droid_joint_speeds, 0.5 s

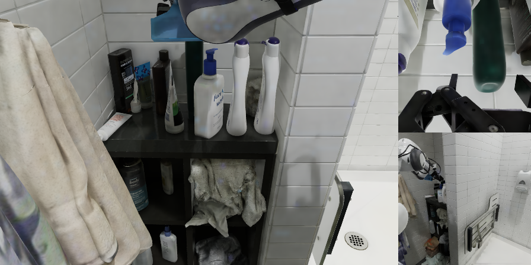R joints 26 45 2 -63 -50 133 73, 825 325 349, 69 -24 -68, 32 95 -1, 74. Camera 135 471 522, 83 -18 -53, -22 -98 -1

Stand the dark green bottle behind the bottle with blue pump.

[-0.02, 0.13, 0.00, 0.15, 0.02, 0.00, -0.04, 0.17]
